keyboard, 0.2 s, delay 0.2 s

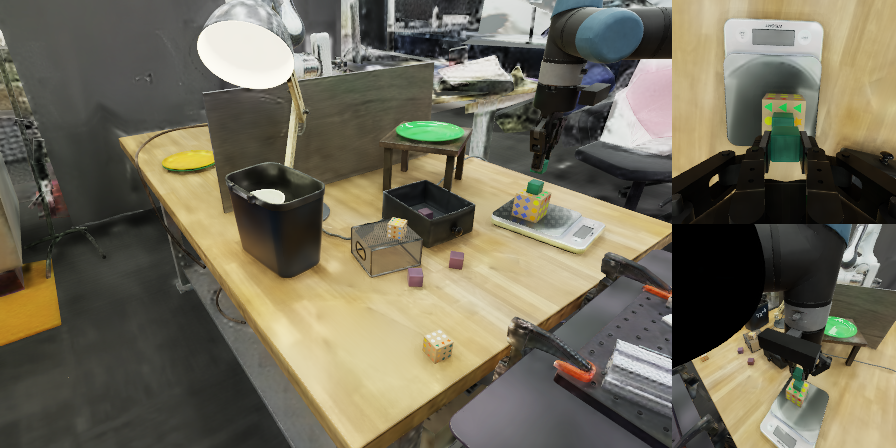R 426 308 820, 0 100 0, -70 0 -72, 24. Camera 466, -1 48 87, 100 2 0

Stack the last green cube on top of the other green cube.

> x24
